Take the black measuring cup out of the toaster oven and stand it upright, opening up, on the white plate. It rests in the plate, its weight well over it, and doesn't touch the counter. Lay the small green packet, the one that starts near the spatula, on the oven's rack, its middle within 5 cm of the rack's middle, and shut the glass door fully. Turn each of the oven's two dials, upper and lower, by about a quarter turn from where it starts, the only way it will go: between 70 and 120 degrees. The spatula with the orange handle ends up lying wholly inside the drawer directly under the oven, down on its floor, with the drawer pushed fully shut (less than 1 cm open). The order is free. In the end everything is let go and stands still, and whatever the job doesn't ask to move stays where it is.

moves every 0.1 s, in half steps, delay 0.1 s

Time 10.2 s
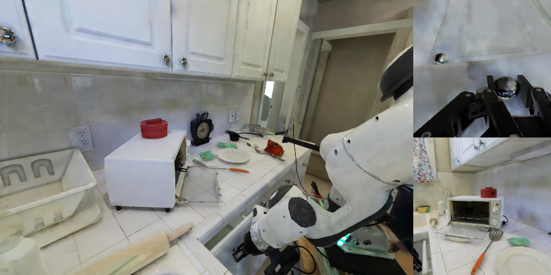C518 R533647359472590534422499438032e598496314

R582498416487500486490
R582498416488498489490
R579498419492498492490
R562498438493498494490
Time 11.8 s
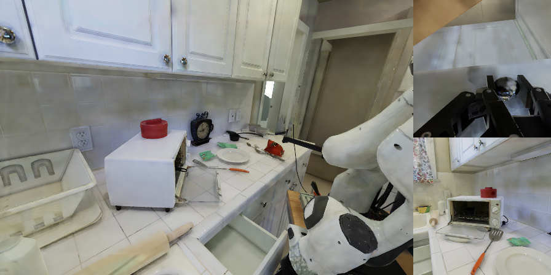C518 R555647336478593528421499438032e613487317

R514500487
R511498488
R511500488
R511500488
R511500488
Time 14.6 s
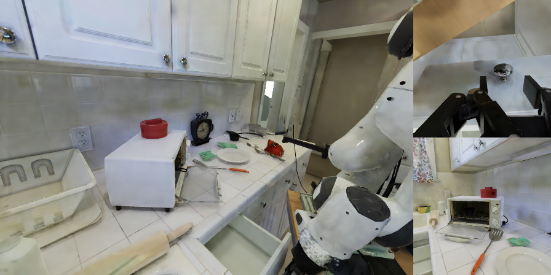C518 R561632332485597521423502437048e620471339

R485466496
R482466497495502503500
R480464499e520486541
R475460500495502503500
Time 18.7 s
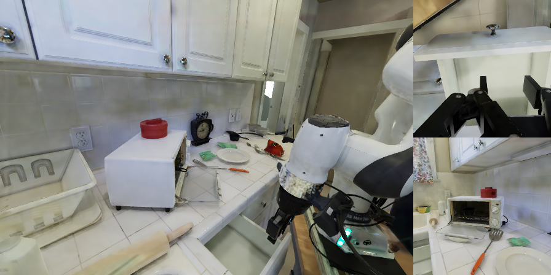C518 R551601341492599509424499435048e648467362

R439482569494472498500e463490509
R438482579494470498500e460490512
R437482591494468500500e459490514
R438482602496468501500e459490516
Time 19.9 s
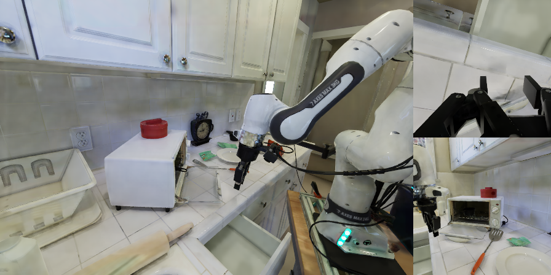C518 R533593391487599497455492411048e637464368

R515494657509468506500e478498527
R524496653509468504500e480498528
R532498647509470504500e483498526
R538498640512472503500e485498525
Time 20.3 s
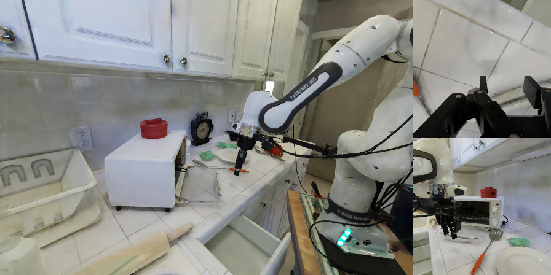C518 R537592414485599498467493406048e635464371

R542498631512474503500e486500523
R543500619512476501500e488500522
R543500604510476501500e491500520
R540500591510478501500e491500518
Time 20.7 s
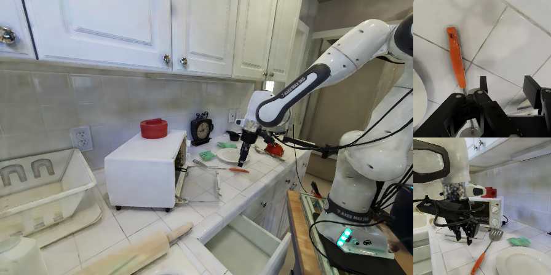C518 R544592432483599499476495403048e635464374

R535500578508482500500e492500514
R527500561508484500500e493500513
R517500544507488498500e493500511
R507500529507490498500e494500509
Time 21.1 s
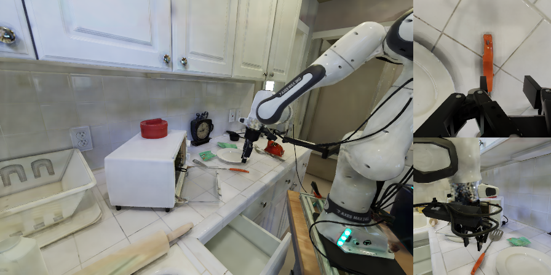C518 R550592442482598500482497402048e634464375

R501500519506492500500
R500500515504492499500
R501500513504492499500
R499500512504492499500
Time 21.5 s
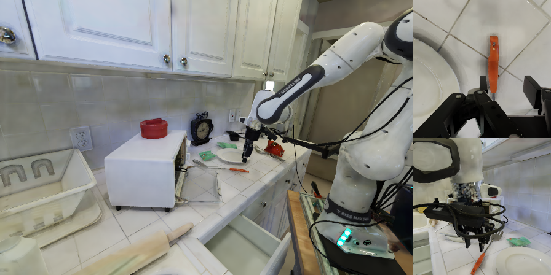C518 R551592444483598501483498401048e634464376

R499498512504494499500
R497498510504494499500
R498500508
hold
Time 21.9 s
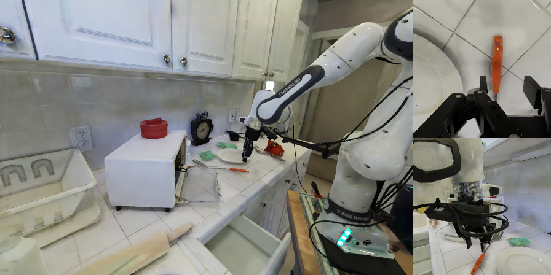C518 R551592445483599502486500401048e634464376

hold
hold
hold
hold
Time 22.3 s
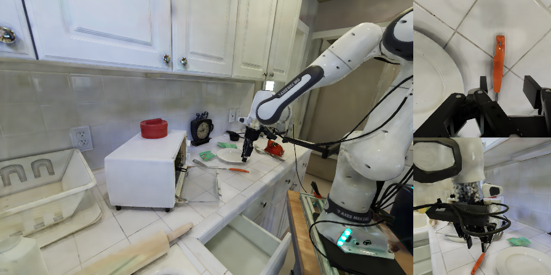C518 R550592445483599503487500401048e633464377

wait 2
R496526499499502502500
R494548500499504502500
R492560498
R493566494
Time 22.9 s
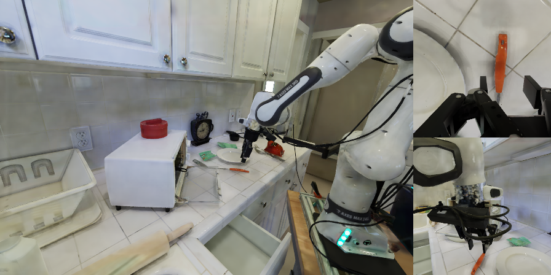C518 R550595446483598504486501401048e631464378

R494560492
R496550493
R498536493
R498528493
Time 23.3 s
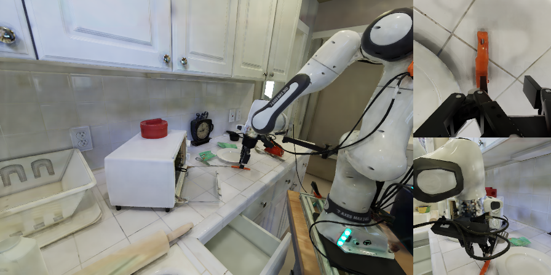C518 R549603446483599503486501401048e624465382

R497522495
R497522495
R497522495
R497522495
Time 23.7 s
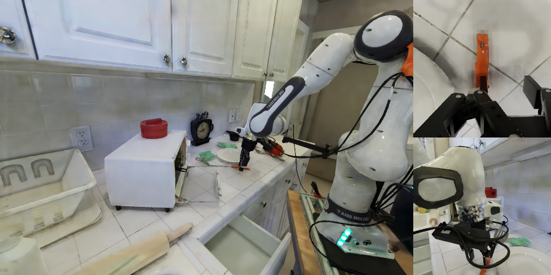C518 R548606446483599503486501401048e620465384

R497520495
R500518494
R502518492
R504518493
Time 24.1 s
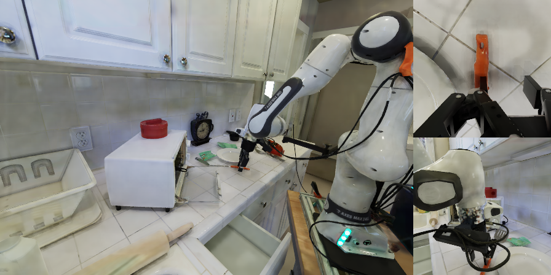C518 R547607447482598504486501401048e619465384

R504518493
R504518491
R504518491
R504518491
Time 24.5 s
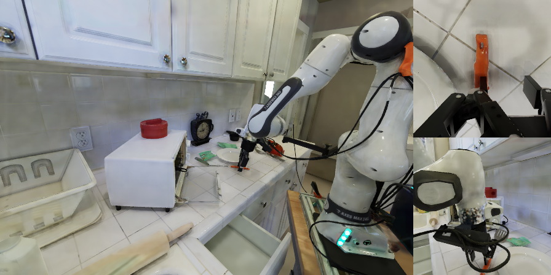C518 R547607447481598504486501401048e619465384

R504518491
R504518491
R506518491
R506518491
R506518491
R506518491
R506500491
R506482491
R513466497
R520452503497504497500
R528450511496504499500
R533454515496504499500
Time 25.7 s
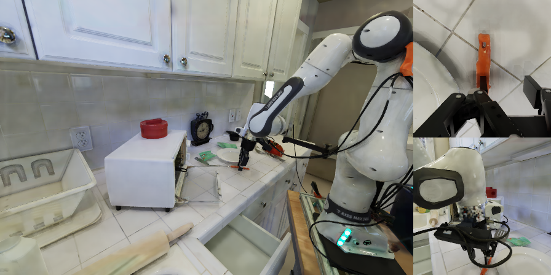C518 R548605448483598504487502401048e620465384

R534464513496504501500
R531472508
R528476505
R526478505
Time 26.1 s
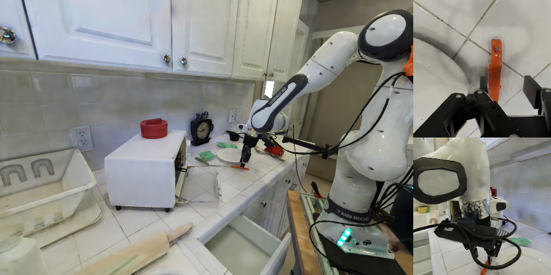C518 R551602451482598504485502401048e624465383

R526478505
R526478505
R522478502
R517480498
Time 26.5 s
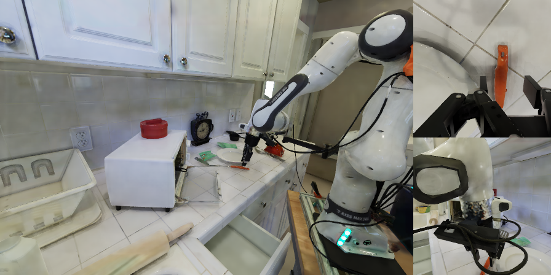C518 R553602453482598504484502401048e624465383

R514480495
R512480493
R510480492
R510480492
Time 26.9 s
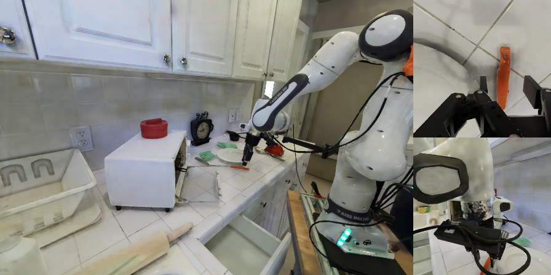C518 R554602453483598504484501401048e625465383

R510482494
R505486495
R503494495
R502500494
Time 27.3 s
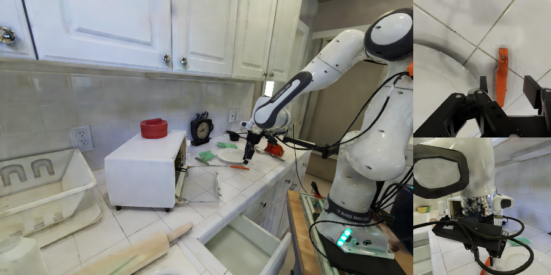C518 R555599453482598503485500401048e628464382

R500506494
R499508496
R501506496
R500506500
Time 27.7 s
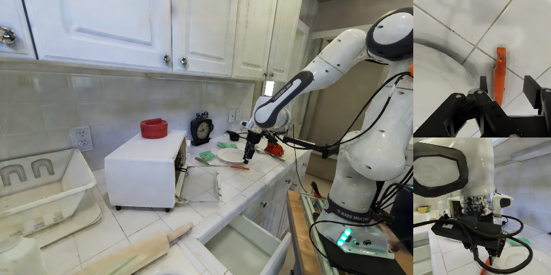C518 R555599452482598502485500401048e628464381

R499504502
hold
hold
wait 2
R491516504500500500488
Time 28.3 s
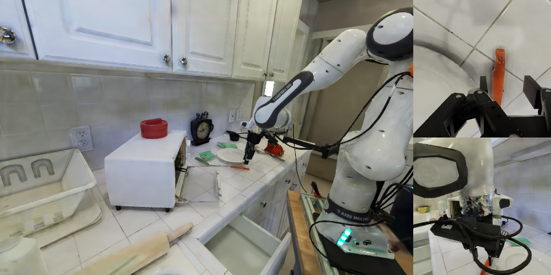C518 R556599452483598502485500401048e628464381

R482528504500502500488
R481532503500502500492
R479536503
R479534503
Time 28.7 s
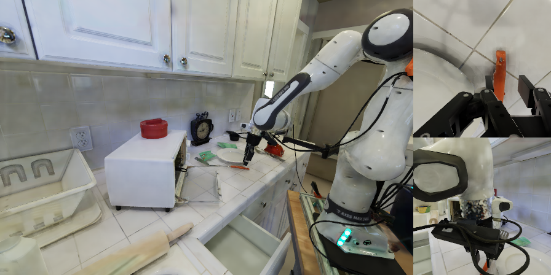C518 R555602452483599502484500401035e626465383

R480528505
R482520506
R483516508
R483516510
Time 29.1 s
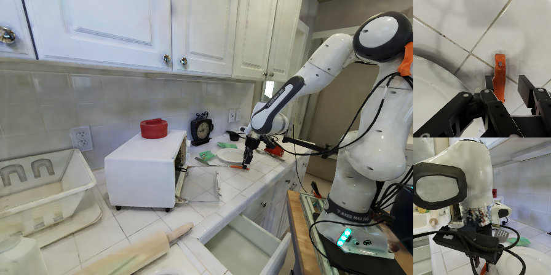C518 R554606451484599502484500401035e621465384

R483516510
R483520510
R483516510
R483510510
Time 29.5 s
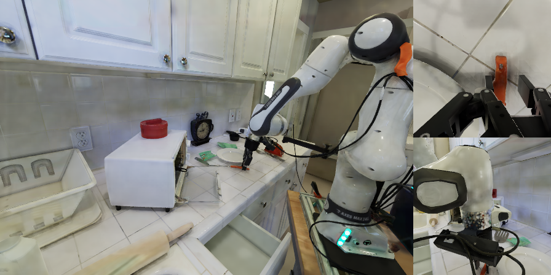C518 R554608451483599502484499401035e619465385

R485504510
R485500510
R485500509
R485500509
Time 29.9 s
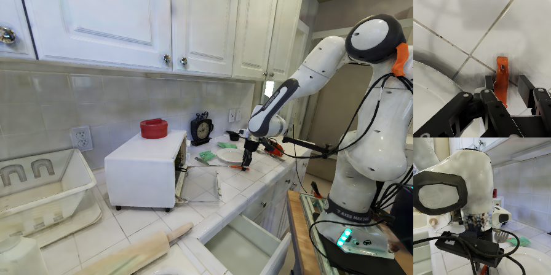C518 R553609452483599502484499401035e617466386

R490502508
R494502507
R499502504
hold
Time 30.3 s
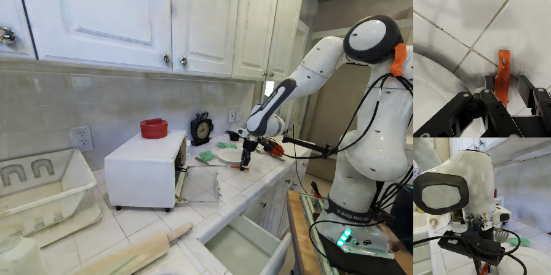C518 R552609452483598502485500401035e616466387

hold
hold
hold
hold
R501498498500500500464
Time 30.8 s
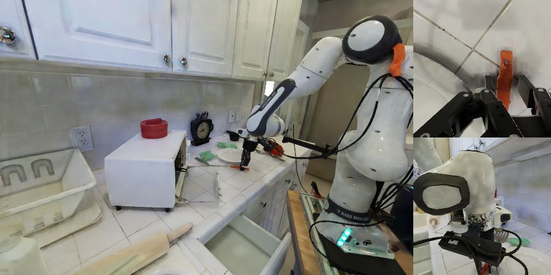C518 R552610453483598502484500401035e616466387

R501498498500500500464
R501498498500500500468
R501498498500500500478
R501498498500500500483
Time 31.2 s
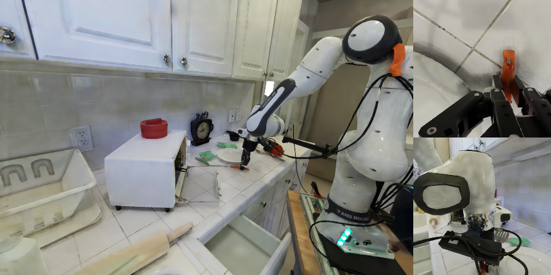C518 R552609453483598502485500401017e616466387

R501498498500500500483
R501498498500500500483
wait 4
R501476498
R502452499
R511418497
R524392496
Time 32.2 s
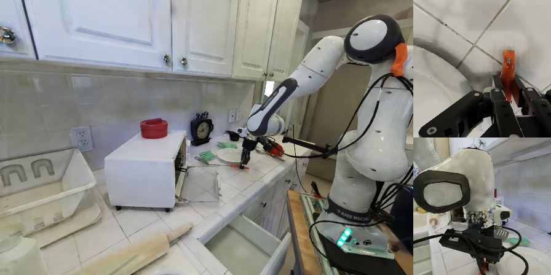C518 R551607453483599504486501401017e619466386

R550382497
R572382494
R560416491
R543450486
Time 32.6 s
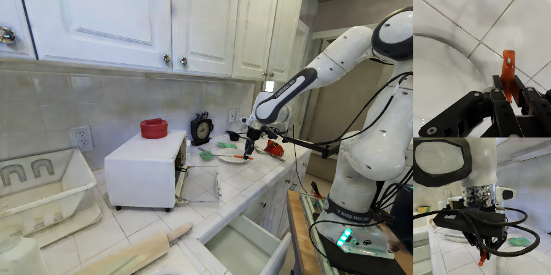C518 R557592454483598503486501401017e632464379

R523480483
R512498485
R509502490
R508500492
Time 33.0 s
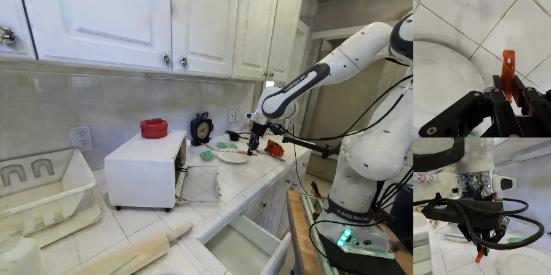C518 R560588453481598503485500401017e639465375

R507498496
R504498499
R504496501
R502496501
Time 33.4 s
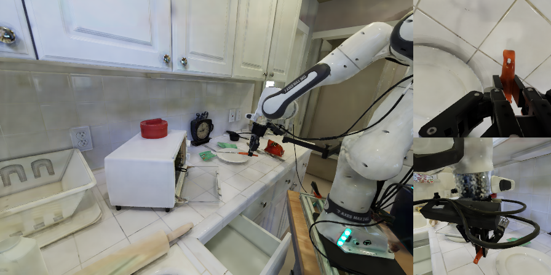C518 R560588452483598502485500401017e639465375

hold
hold
hold
hold
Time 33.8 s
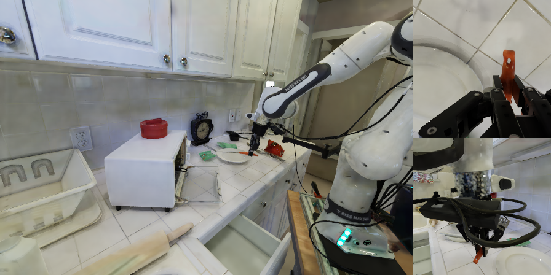C518 R561588452483598502484500401017e640465374

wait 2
R495496472501504498490
R491492442499510498490
R490490435499510498490
R491486423498512499490
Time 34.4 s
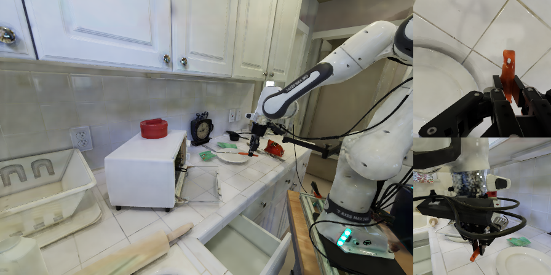C518 R559588449484599502482500402017e641465372

R493484417500514500490
R493482409501514498490
R497486431500510500490
R498486429500512500490
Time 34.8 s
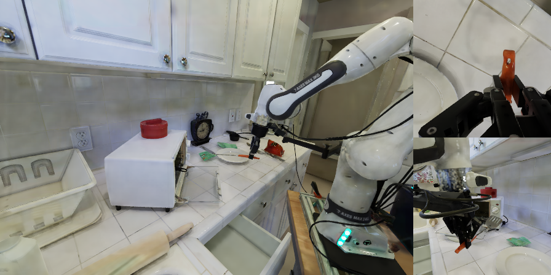C518 R557586437486599503476499403017e646466366

R497486425498514499490
R492486411498516499490
R492488430498510499490
R487488422498510501490
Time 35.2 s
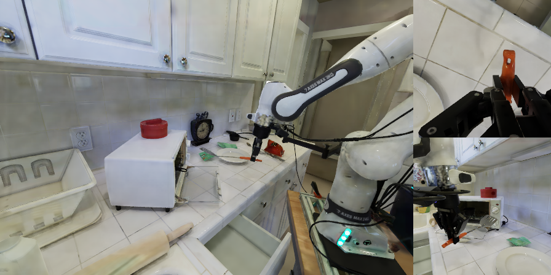C518 R557584427489599504469500405017e651468361

R485486415495512503490
R481484400495514503490
R482488419495512503490
R483486415495512503490
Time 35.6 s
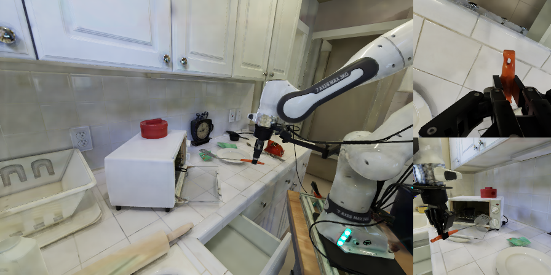C518 R555582416491599505464501407017e656470356

R484486411493512502490
R481484400493514502490
R482488419493510502490
R483488417495510503490
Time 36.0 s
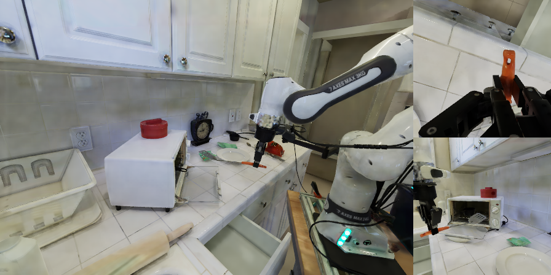C518 R554580405493600505458501409017e660473353

R484488411493512502490
R481486398493514502490
R484488417493510502490
R483486415494510500490
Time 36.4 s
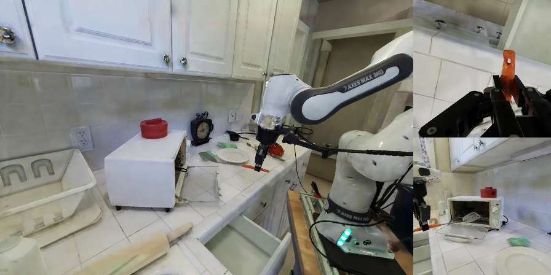C518 R552578394494600505452502412017e664475352

R482484411492512500490
R477482397492514500490
R477482415492510500490
R476480411492510500490
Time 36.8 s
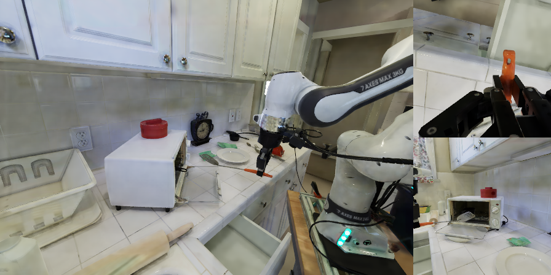C518 R551577383495600506446502416017e666476352

R477478405490510499490
R475478392490512499490
R478482411492508500490
R479482408490510497490
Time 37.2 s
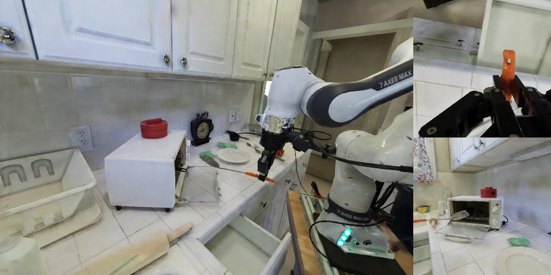C518 R549575373496600506441502420017e667477352

R478482403490510497490
R476480388488512497490
R477486407488508497490
R484488403487508493490
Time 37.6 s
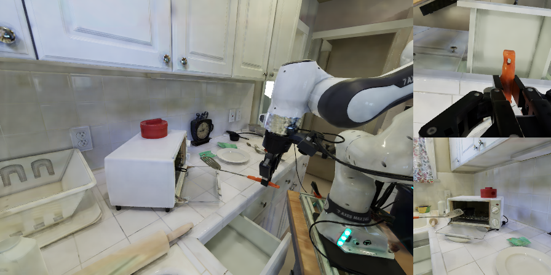C518 R548573362496600506436502424017e667477351

R490490396484510490490
R492490382482512489490
R490492404484506492490
R503496403483506487490
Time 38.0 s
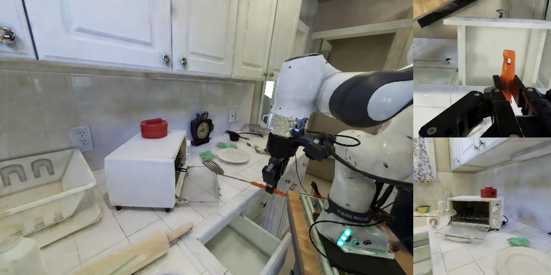C518 R548571351499600503431502428017e666476352

R516500399477506484490
R525500389474506481490
R536504387471504478490
R547508390469502477490
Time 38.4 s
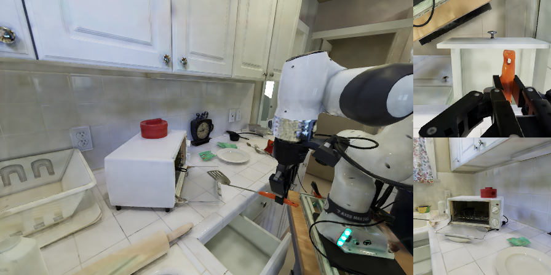C518 R552572340506600497428502430017e664475353

R552510396469502475490e480486520
R561512402467502475490
R566516408465502474490
R568518414465500474490
